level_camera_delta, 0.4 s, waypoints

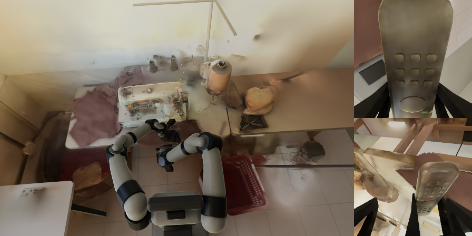R -37 1160 434, 48 73 50, -88 44 19, 80. L -33 1199 508, 55 83 -4, 80 -54 -25, 45. Camera 1304, -2 87 49, 100 2 0

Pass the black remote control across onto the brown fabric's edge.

R544471487505501513501 L453503498504514506455
